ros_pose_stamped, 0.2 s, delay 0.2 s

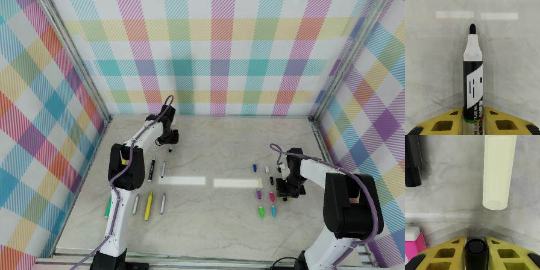R 296 -312 12, 1 3 -100, 0 -100 -3, 13. L 560 191 33, 35 -3 -93, -1 -100 3, 15. Camera -80 4 868, 63 3 -77, 3 -100 -2
right_pose: {position: {x: 0.2959, y: -0.3115, z: 0.0125}, orientation: {x: -1.000, y: 0.000, z: -0.006, w: 0.014}}
right_gripper: {position: 0.0135}
left_pose: {position: {x: 0.5600, y: 0.1908, z: 0.0333}, orientation: {x: 0.984, y: 0.000, z: 0.180, w: 0.016}}
left_gripper: {position: 0.0147}

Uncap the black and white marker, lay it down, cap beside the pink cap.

right_pose: {position: {x: 0.2903, y: -0.3173, z: 0.0125}, orientation: {x: -1.000, y: 0.000, z: 0.004, w: 0.005}}
right_gripper: {position: 0.0000}
left_pose: {position: {x: 0.5571, y: 0.2014, z: 0.0056}, orientation: {x: 0.986, y: 0.002, z: 0.169, w: -0.002}}
left_gripper: {position: 0.0000}
